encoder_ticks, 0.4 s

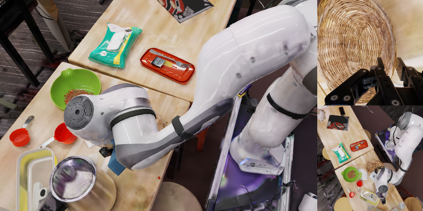R joints -15 -5 46 -124 -7 110 61, 422 218 89, -8 -25 -97, 45 86 -25, 26. Camera 215 482 848, 17 -49 -86, -95 -33 -1
1882,1993,2571,639,1965,3304,2743,26

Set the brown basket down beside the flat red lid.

1883,2014,2573,635,1955,3321,2756,26
